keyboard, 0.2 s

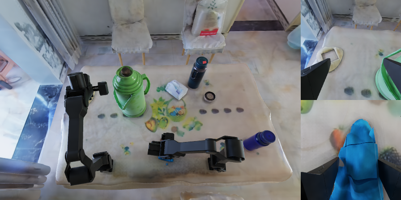R 85 958 203, 4 94 33, 99 0 -12, 55. L -315 690 452, -14 65 75, 99 3 16, 86. Camera 976, -1 88 47, 100 1 0

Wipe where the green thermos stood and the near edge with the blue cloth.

R> d11 f1 w6 x1
